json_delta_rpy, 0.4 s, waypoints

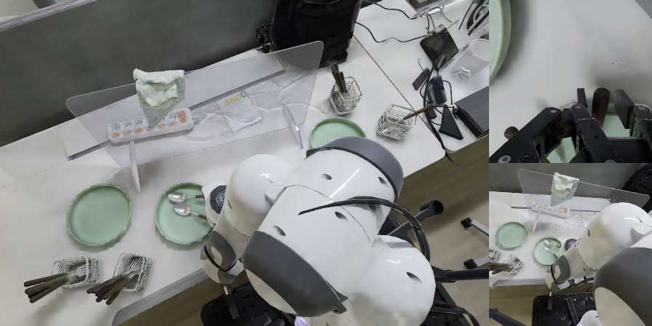R 348 151 47, 8 7 -99, -63 78 1, 36. Camera 138 173 1039, 34 -17 -92, -45 -89 0

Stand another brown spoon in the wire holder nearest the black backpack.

{"arm": {"position": {"x": -0.4, "y": -0.4, "z": 2.4}, "rotation": {"roll": 0.0, "pitch": -0.1, "yaw": 0.0}}}
